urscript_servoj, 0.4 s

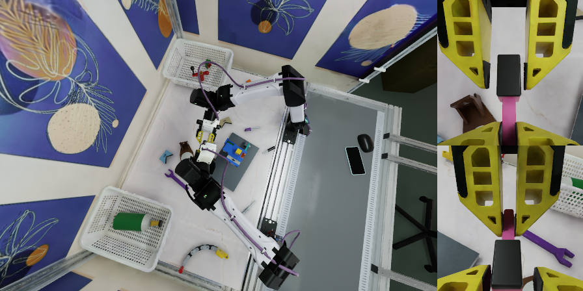R joints 16 117 91 -26 -69 -66, 411 -25 182, -5 96 -29, 96 12 25, 25. L joints -25 105 88 -32 31 52, 400 17 188, 29 -70 -66, -95 -14 -27, 8. Camera 293 115 847, 8 -22 -97, -95 -31 -1
servoj([0.2791, 2.0449, 1.5892, -0.4494, -1.2077, -1.1450]) # right
rq_move(187) # right
servoj([-0.4417, 1.8332, 1.5436, -0.5591, 0.5389, 0.9001]) # left
rq_move(234) # left

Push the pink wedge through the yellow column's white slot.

servoj([0.2807, 2.0449, 1.5849, -0.4490, -1.2102, -1.1466]) # right
rq_move(254) # right
servoj([-0.4406, 1.8331, 1.5436, -0.5581, 0.5342, 0.8981]) # left
rq_move(178) # left
